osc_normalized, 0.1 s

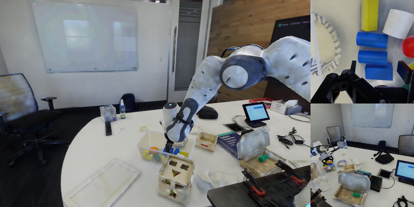R 601 265 59, 21 -16 -97, -77 58 -26, 75. Camera -148 615 679, 89 -28 -36, -30 -96 2

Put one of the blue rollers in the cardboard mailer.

[0.000, 0.000, 0.000, 0.000, 0.000, 0.000, -0.69]
